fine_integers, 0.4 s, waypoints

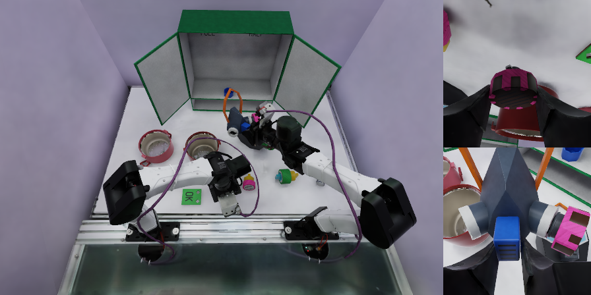R 340 -60 191, 70 66 -28, 66 -75 -10, 24. L 180 40 80, 11 -8 -99, -32 94 -11, 52. Camera -107 37 850, 49 0 -87, -1 -100 0
33988,-6033,19113,-20616,-6877,-14878,2401,17960,3961,8037,-4981,30023,-1408,5178

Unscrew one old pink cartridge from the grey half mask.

33990,-6028,19124,-20595,-6877,-14898,0,16629,4637,4850,-2676,31168,21,1115
